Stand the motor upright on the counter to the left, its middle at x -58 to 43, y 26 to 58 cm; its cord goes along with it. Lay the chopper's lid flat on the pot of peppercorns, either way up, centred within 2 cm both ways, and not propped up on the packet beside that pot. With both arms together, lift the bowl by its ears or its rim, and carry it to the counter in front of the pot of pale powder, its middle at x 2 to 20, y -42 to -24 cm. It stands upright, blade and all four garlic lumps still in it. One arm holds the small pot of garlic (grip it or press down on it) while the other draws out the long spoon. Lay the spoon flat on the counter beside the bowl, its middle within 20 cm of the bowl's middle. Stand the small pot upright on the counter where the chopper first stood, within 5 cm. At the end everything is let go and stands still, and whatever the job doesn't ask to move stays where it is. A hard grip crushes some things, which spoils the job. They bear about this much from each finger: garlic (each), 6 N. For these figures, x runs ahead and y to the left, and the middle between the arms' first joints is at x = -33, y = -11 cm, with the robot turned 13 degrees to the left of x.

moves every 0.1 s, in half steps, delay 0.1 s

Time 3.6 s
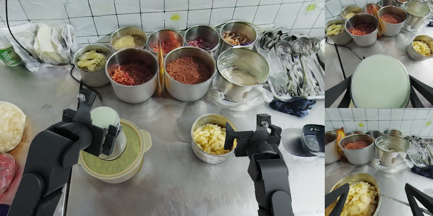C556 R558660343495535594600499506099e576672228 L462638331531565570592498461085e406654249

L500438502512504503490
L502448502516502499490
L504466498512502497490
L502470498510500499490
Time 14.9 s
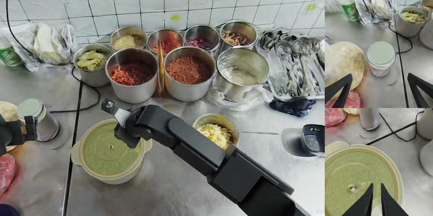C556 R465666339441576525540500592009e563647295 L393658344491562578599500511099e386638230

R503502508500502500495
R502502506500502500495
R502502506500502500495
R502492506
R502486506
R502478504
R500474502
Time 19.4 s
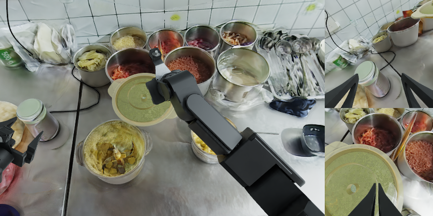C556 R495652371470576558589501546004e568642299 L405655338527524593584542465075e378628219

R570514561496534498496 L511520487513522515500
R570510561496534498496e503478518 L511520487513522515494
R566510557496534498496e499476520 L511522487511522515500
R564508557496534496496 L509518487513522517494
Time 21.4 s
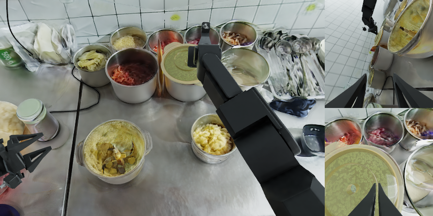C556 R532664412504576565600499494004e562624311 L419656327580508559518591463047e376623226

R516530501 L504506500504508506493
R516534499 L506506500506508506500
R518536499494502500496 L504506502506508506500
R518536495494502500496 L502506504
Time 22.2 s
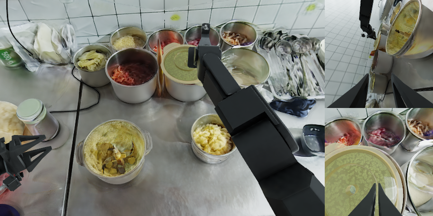C556 R532666414503575566600500495004e561623312 L421657326584509553511593466040e376622228

R517532489492504499496 L500504504
R515528489494502500496 L502502502
R513518493
R508516495
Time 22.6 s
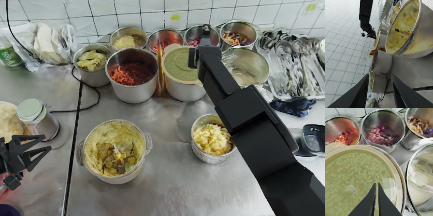C556 R533667414504576565600500494004e560622312 L420657327584510554511593466040e376622228

R508516495
R508516495
R506512494
R506512494
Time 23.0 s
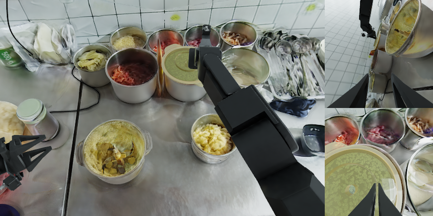C556 R533668414504576564600500494004e560623312 L420657326584510554511593466040e376622228

R504508496
R502504498
R502504498
R502504498
R502504498
R502504498
R502504498
R502504498
R502504498
R502504498
R502504498
R504500500
R506498502
R508498505
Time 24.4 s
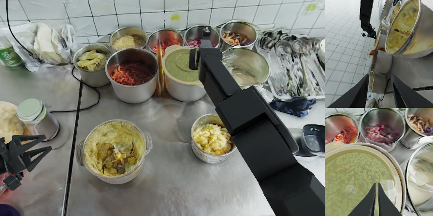C556 R534669413504576564600500494004e561623312 L420657327584510554511593466040e376622228

R510500507
R512502507
R514502507
R514502507
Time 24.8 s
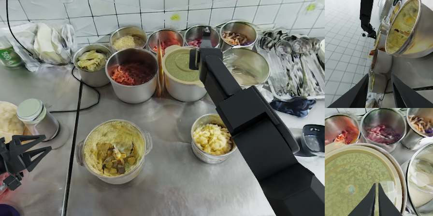C556 R534669414502576565600501495004e561623312 L420657327584510554511593466040e376622228

R514502505
R512502503
R510502503
R510502503
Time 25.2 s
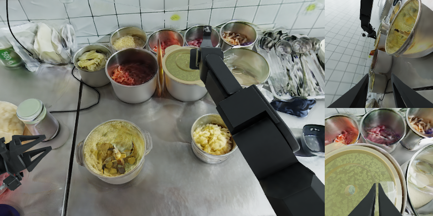C556 R534669414502576565600501496004e561622312 L420657327584510554511593466040e376622228

R512502503
R510502503
R512502503
R512502503
R512502503
R512502503
R510502503
R510502503
R508496503 L506506496506508504500
R504488500 L511514493511516509500
R506482502 L512518495515518511500
R506476504 L517524493515520511500
R508480507 L521524491515522511500
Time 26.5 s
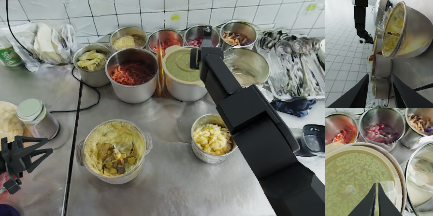C556 R534669414503577563600501494004e561622312 L422659325589513544499597474040e376623231

R505484510 L517524493513520511500
R505486510 L510514499508512505500
R505488510 L510514499508510505500
R505492508 L512514495510512507500
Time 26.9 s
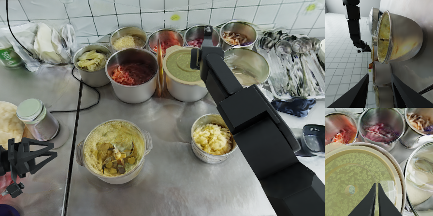C556 R535669414503578563600501494004e561622312 L424662323593517534488598484040e378625234

R505494508 L514514495508512505500
R506494506 L512512497506508502500
R506498506 L510512499506508504500
R506500506 L512514495508512507500
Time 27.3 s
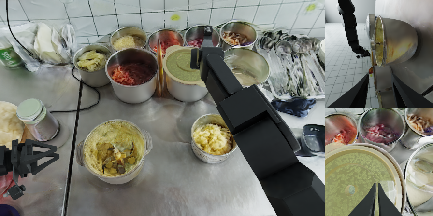C556 R535669414503577564600501495004e561622312 L426664322594520528482598491040e378626235

R506502504 L512508499506510502500
R506502504 L510506501e501496514
R506502502 L506504502e499494510
R504502502
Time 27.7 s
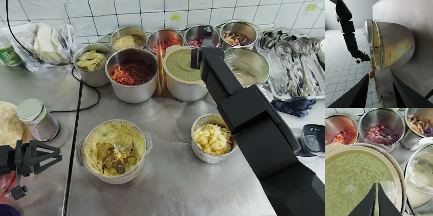C556 R535669414503576565600501495004e561622312 L428666321595521523480598495040e379627237

R504502502
R504502502
R504502502
R504502502
R504502502
R504502502
R504502502
R504502502
R504502502
R504502502
R502492500
R500482500
R498474500
R498466506
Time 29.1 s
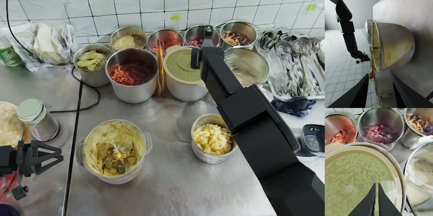C556 R535669413503578563600501494004e561622312 L428666321595521523480598495040e379626238

R501464510
R505462516506500498496
R509468519506500496496
R511468521506500496496
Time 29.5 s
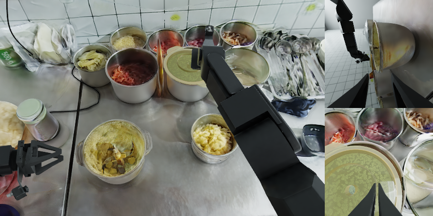C556 R535668413503579561600501493004e562622312 L428666321595521523480598495040e379626238

R509476521506500498496
R509480519506502498496
R509484517
R507492513
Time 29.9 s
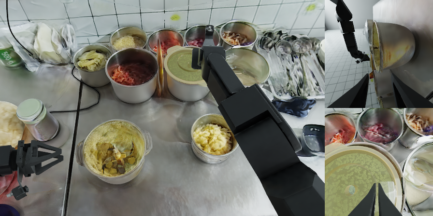C556 R536669414503578563600501494004e562622312 L428666321595521523480598495040e379626238

R505498510
R505504508
R504504506
R504504502
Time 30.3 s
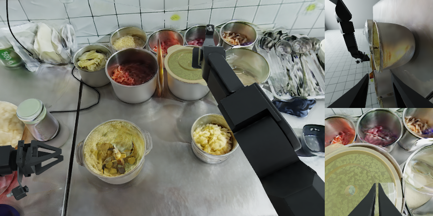C556 R536668415503576565600501494004e561621313 L428666321595521523480598495040e379626238

R504504500
R504502500
R504502500
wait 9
R500486500
R498468498
R496452500
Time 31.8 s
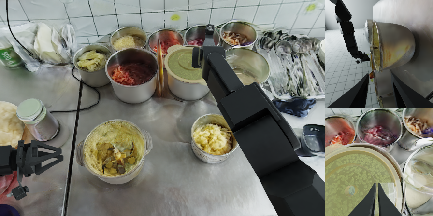C556 R536668415504577563600501493004e561621313 L428666321595521523480598495040e379626238

R495438508506496498496
R493444514508496499496
R491446519510496499496
R487448519510498499496
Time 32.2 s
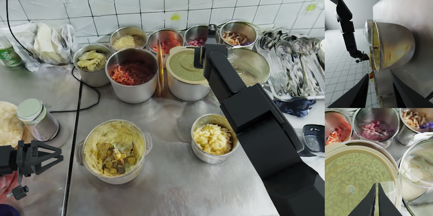C556 R538668412505580560600500492004e563622312 L428666321595521523480598495040e379626238

R487448519510498499496
R487448519512496499496
R486448521512496499496
R487458515508496501496
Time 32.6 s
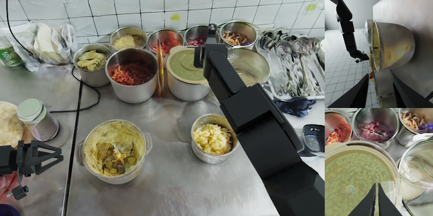C556 R538667413505579560600500492004e563622312 L428666321595521523480598495040e379626238

R487464513506498500496
R487466513506498500496
R487474509
R492488503
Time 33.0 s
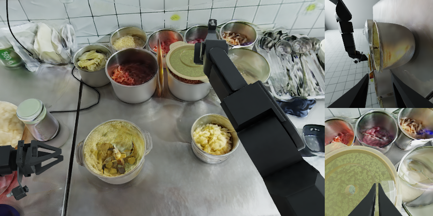C556 R538663414505578562600500492004e563621313 L428666321595521523480598495040e379626238

R496502500
R496504498
R498504498
hold
R498504500
R498504500
hold
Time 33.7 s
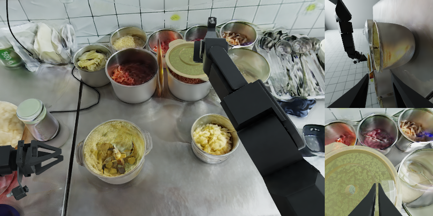C556 R537662415505578563600500493004e563620313 L428666321595521523480598495040e379626238

hold
hold
hold
R508500501506500494496
R512498503513500489496
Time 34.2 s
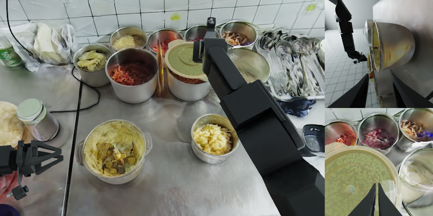C556 R537662415505577564600499493004e563620313 L428666321595521523480598495040e379626238

R508512499509500493496
R502524494
R505536492
R507538492
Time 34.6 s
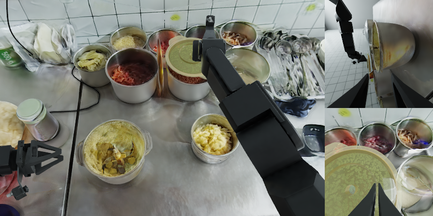C556 R537660417508572569600496493004e563621313 L428666321595521523480598495040e379626238

R507536490
R501536490
R499536490
R499536488
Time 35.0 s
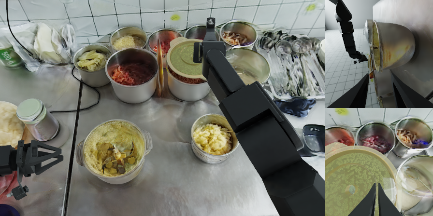C556 R538662417509572569600495493004e562621313 L428666321595521523480598495040e379626238

R501536488
R501538490
R499536488
R499528488494502504496
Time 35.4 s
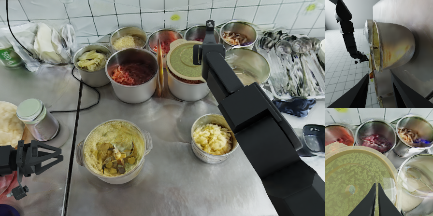C556 R538664417509572569600494493004e562621313 L428666321595521523480598495040e379626238

R501522490
R501520492
R501520492
R499520490
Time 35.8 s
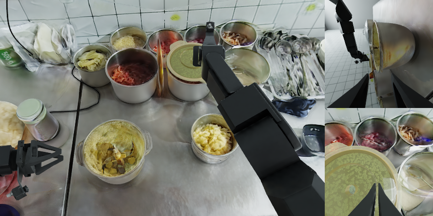C556 R538666416509572568600495493004e562621313 L428666321595521523480598495040e379626238

R499514492
R498510494
R500504498
hold
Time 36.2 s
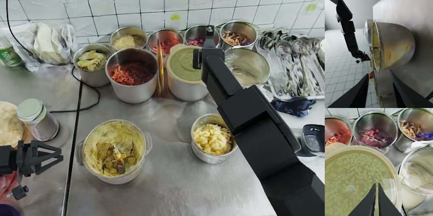C556 R538668415508574567600495493004e562622312 L428666321595521523480598495040e379626238

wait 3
R500498502502500500526
R500498502500500500526
R500498500500498500521
R500502500500500498505
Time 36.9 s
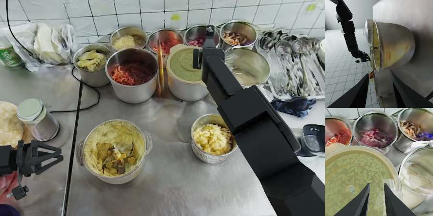C556 R538668415508574567600496493027e562622312 L428666321595521523480598495040e379626238

hold
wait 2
R498476498
R498450498
R481434489504488498500
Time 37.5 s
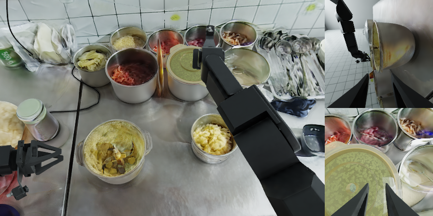C556 R537667414508575565600496492029e562623312 L428666321595521523480598495040e379626238

R476440474502480498500
R467464458502474498500
R458486449500474498500 Le494488506
R452498444498474496500 Le493486508
